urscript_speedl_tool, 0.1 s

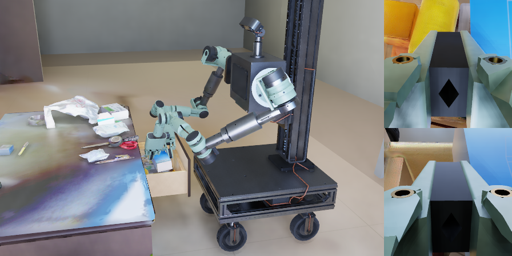R -116 850 1904, 22 63 -75, -97 3 -26, 0. L -218 849 1883, -24 82 52, 95 7 32, 0. Base. Head 0 52. Camera 1241, 0 34 94, 100 0 0

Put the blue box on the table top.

speedl(in_tool([0.079, 0.003, -0.035, -0.03, 0.07, -0.13]), a=5) # right
rq_move(255) # right
speedl(in_tool([0.042, -0.013, -0.059, 0.01, 0.04, 0.02]), a=5) # left
rq_move(255) # left
set_base([0.000, 0.000, 0.00])
set_head([0.00, 0.00])
